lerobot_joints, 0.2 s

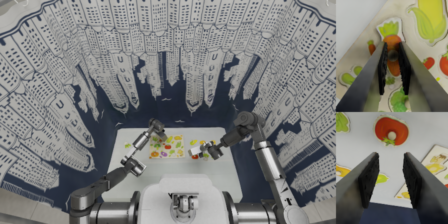R joints 12 98 -53 -98 -116 -35 104, 490 -156 79, 32 12 -94, -35 94 0, 26. L joints -131 -107 123 -58 -13 87 8, 646 119 29, 17 -17 -97, -72 -69 0, 12. Camera -114 46 1277, 65 1 -76, 1 -100 -1
{"right_j1.pos": 11.9, "right_j2.pos": 98.0, "right_j3.pos": -53.1, "right_j4.pos": -98.2, "right_j5.pos": -115.7, "right_j6.pos": -35.0, "right_j7.pos": 104.1, "right_grip.pos": 27, "left_j1.pos": -131.4, "left_j2.pos": -107.1, "left_j3.pos": 123.3, "left_j4.pos": -58.3, "left_j5.pos": -12.5, "left_j6.pos": 87.5, "left_j7.pos": 8.4, "left_grip.pos": 13}

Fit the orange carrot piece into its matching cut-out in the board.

{"right_j1.pos": 11.6, "right_j2.pos": 97.7, "right_j3.pos": -53.3, "right_j4.pos": -98.3, "right_j5.pos": -116.3, "right_j6.pos": -35.0, "right_j7.pos": 104.3, "right_grip.pos": 28, "left_j1.pos": -131.2, "left_j2.pos": -107.9, "left_j3.pos": 122.1, "left_j4.pos": -57.5, "left_j5.pos": -11.4, "left_j6.pos": 87.1, "left_j7.pos": 8.9, "left_grip.pos": 8}
